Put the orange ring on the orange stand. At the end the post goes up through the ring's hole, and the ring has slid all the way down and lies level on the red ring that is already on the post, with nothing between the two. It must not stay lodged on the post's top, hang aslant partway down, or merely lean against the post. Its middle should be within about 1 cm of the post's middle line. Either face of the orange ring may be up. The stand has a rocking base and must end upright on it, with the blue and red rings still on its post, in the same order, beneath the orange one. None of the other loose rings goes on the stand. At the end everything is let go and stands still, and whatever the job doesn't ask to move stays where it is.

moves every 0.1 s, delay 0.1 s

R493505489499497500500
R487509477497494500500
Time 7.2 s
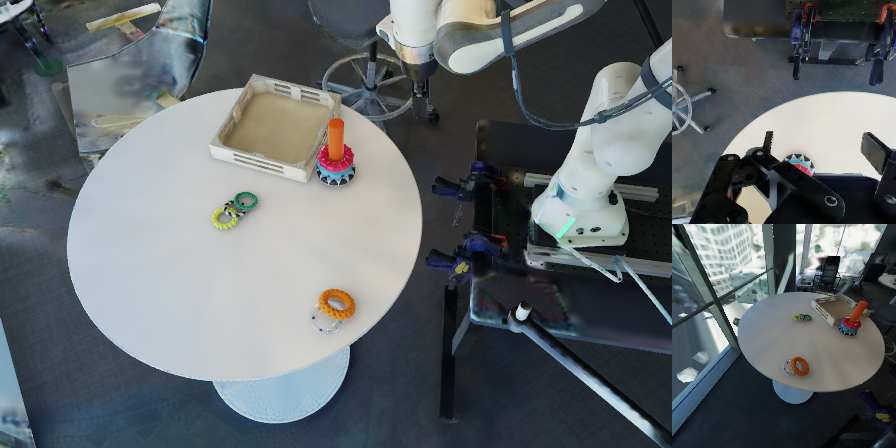C556 R547712473519597515491517402088e644606437

R480514466496492501500
R477517459495490501500
R475519457494490501500
R481514469495493500500
R481514470495493500500
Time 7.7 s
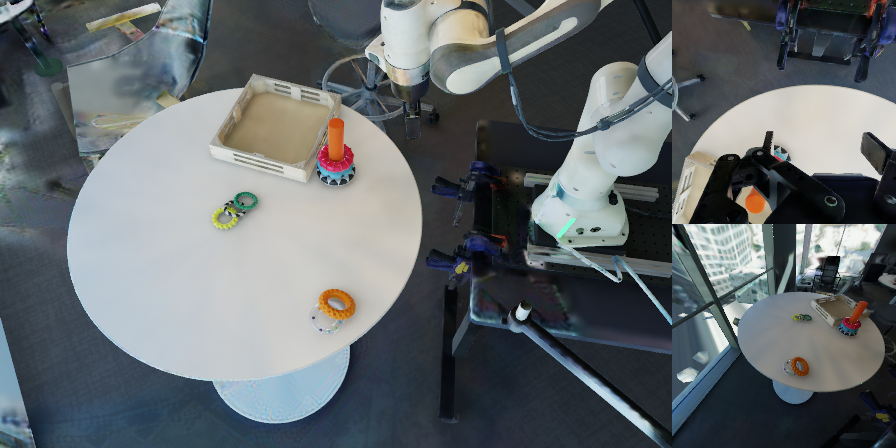C556 R540718459517598513502513401088e639606438

R478514469495492501500
R475515463494490501500
R479512470495492501500
R479513469495492500500
R477514468495492501500
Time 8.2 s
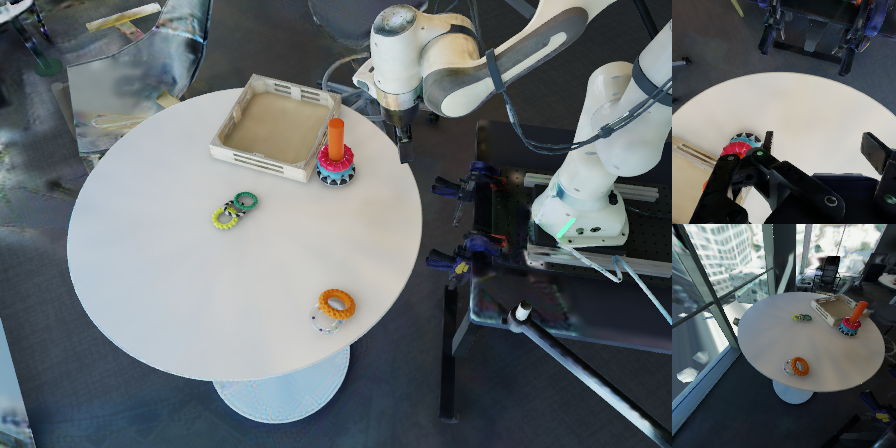C556 R534723449515598511511509401088e633606438

R474517463495491501500
R479513470496493501500
R478515469495492500500
R477516467495492500500
R474519463494491501500
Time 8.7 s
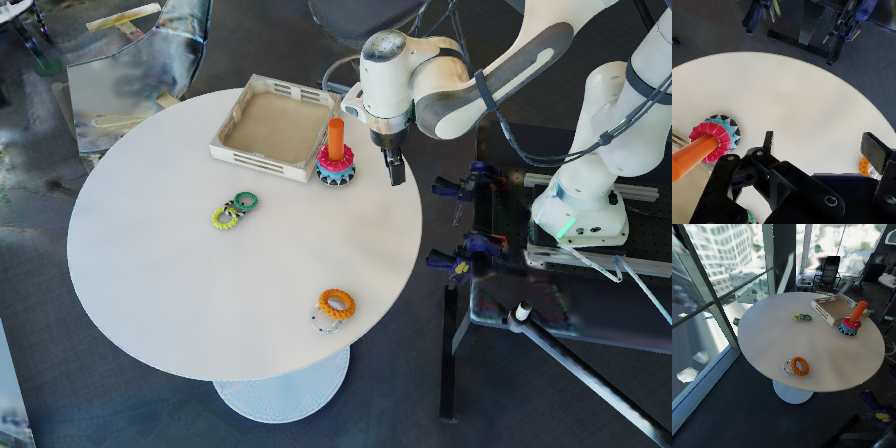C556 R528729437512599508521505402088e625607437

R479515470495493501500
R478516469495492501500
R477517468495491501500
R475520463495490501500
R479516470496493500500
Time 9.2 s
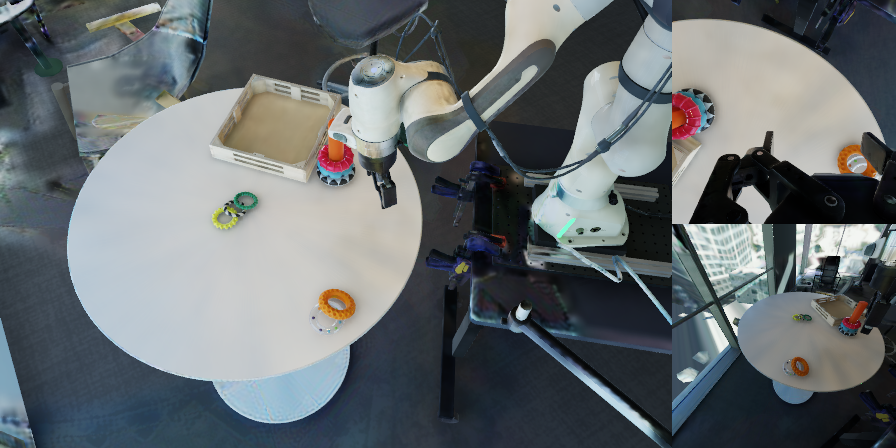C556 R521736426510599505532502405088e617609436

R479518469496493500500
R477519468495492501500
R474522464495491501500
R480517471495493501500
R479519469495492501500
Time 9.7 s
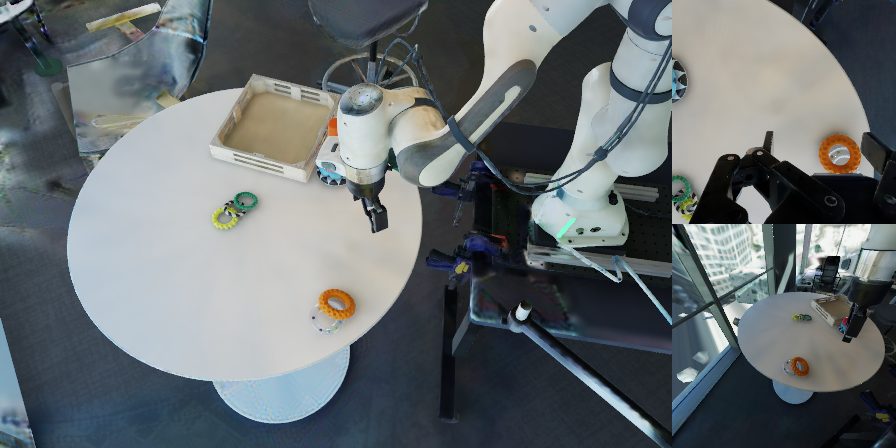C556 R515743415508600503541499409088e607612435

R478521468495491501500
R475523464495490501500
R480519470496493501500
R479521470496493501500
R478523469496492501500
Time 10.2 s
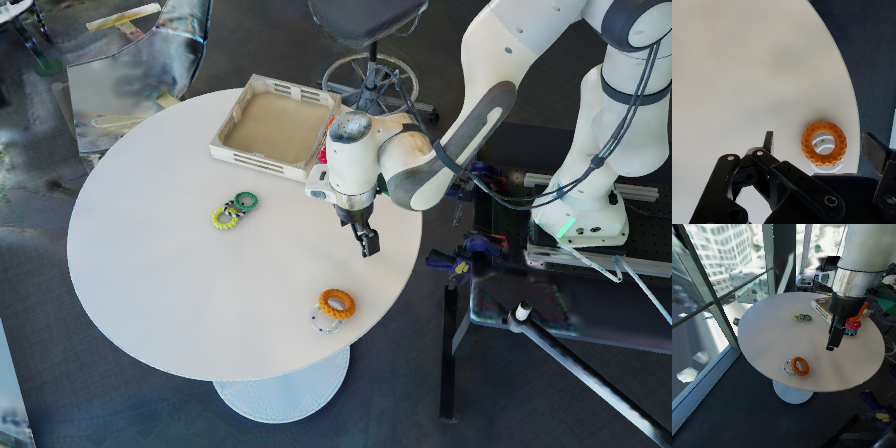C556 R508751403506600499551496414088e597617433

R475526466496490502500
R479521473497492502500
R479524473497492502500
R478526473498491502500
R477527472498490502500
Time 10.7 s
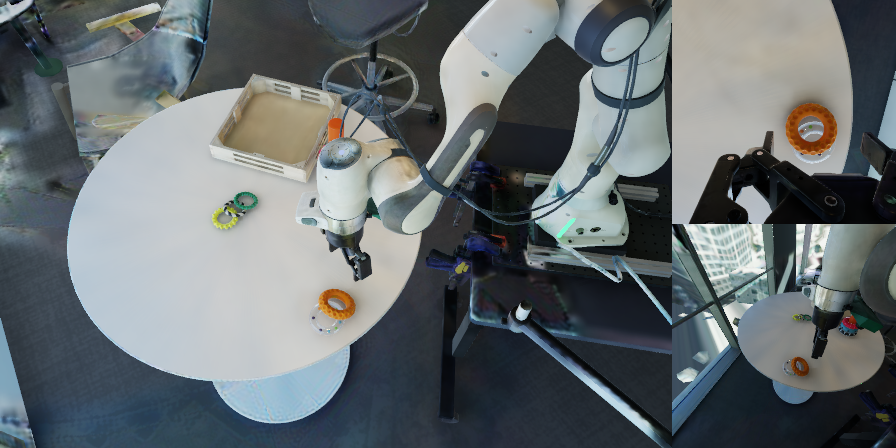C556 R503759394504600495558494419088e589622431

R480523476498491502500
R482523480498492502500
R484522485499493502500
R486520488499494502500
R487518489500494502500
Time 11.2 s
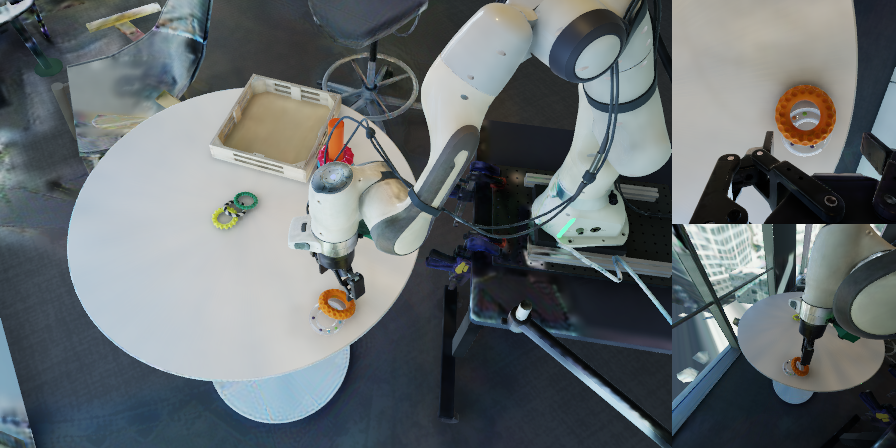C556 R499768386503600493565493425088e582628429

R489515490500495502500
R490512491500495502500
R490510493500496502500
R491509494500496501500
R491509494500496501500
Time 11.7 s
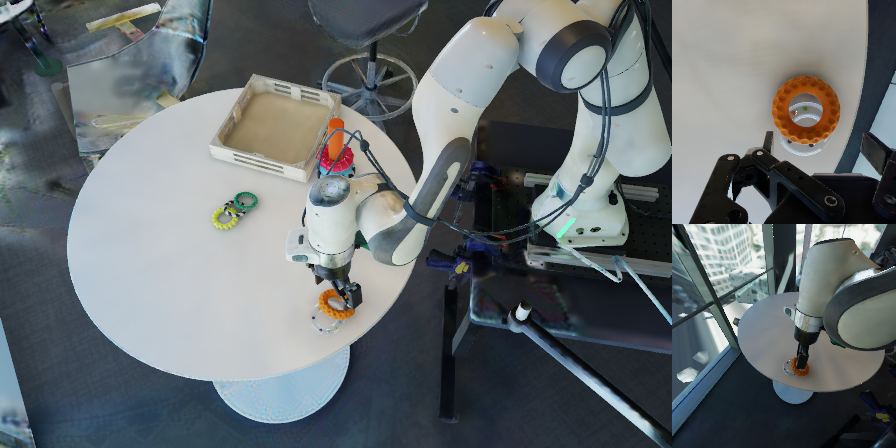C556 R498772384502600492568493427088e578632428

R491509494500496501500
R492507495500497502500
R493505497
R495503498
R495501499
